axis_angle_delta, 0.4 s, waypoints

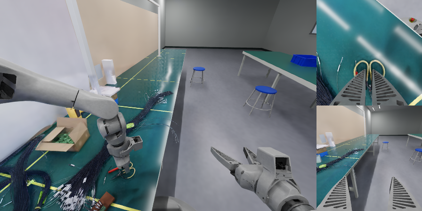R 214 -252 228, 93 1 -37, 0 -100 -3, 119. L 269 187 22, 13 2 -99, -87 -48 -12, 14. Base. Camera -116 25 639, 85 0 -52, -1 -100 -1

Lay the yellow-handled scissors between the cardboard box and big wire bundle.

right position: 0.0 0.0 0.0; rotation: -0.05 1.00 -0.04 0.1
left position: 0.1 0.0 1.5; gripper: 1.0
base: 0.0 0.0 0.0
